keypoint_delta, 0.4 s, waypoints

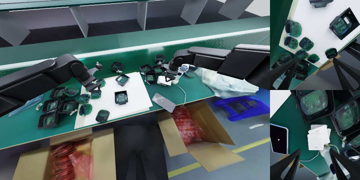R 252 455 376, -1 100 0, 34 0 94, 82. L -253 384 244, 0 100 0, 77 0 -64, 99. Base. Camera 551, 0 87 49, 100 0 0

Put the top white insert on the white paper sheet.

R501509505498501500501498508 L500500500503500497497500503
